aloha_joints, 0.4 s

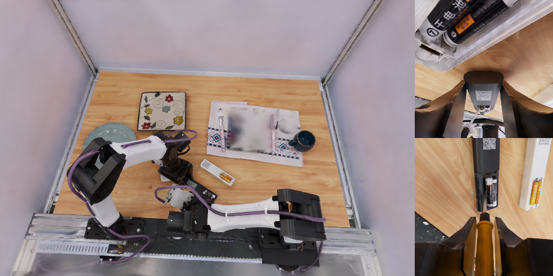R joints 90 99 63 -46 37 23, 96 -14 68, 62 10 -78, 72 -46 51, 18. L joints -38 103 57 -44 11 -98, 193 67 15, -11 -16 -98, 86 -51 -2, 39. Camera -106 -17 937, 47 1 -88, 4 -100 1
[-0.670, 1.790, 0.999, -0.764, 0.189, -1.709, 0.43, 1.568, 1.732, 1.104, -0.809, 0.653, 0.407, 0.19]

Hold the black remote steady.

[-0.667, 1.797, 1.007, -0.758, 0.192, -1.686, 0.26, 1.577, 1.668, 1.159, -0.888, 0.593, 0.398, 0.00]
